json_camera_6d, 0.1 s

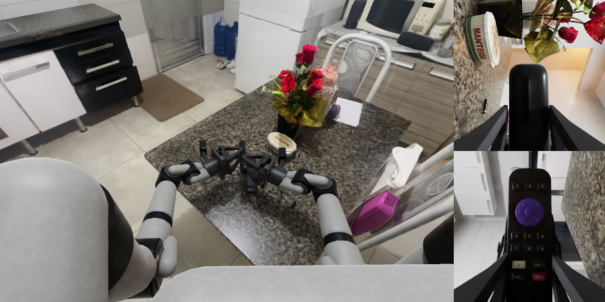R 59 35 726, -84 -39 38, 1 69 72, 38. L 42 8 752, 83 -40 39, 1 -69 -73, 38. Base. Camera 685, 1 -69 -72
{"right": {"position": [0.059, 0.035, 0.726], "rotation": [0.542, -0.610, 0.579, 0.009, 0.692, 0.721], "gripper": 0.038}, "left": {"position": [0.042, 0.008, 0.752], "rotation": [-0.558, -0.606, 0.567, 0.007, -0.686, -0.727], "gripper": 0.038}, "base": [0.000, 0.000, 0.000]}

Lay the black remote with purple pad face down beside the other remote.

{"right": {"position": [0.059, 0.034, 0.726], "rotation": [0.541, -0.610, 0.579, 0.009, 0.692, 0.721], "gripper": 0.064}, "left": {"position": [0.043, 0.008, 0.752], "rotation": [-0.557, -0.608, 0.565, 0.010, -0.686, -0.728], "gripper": 0.026}, "base": [0.000, 0.000, 0.000]}
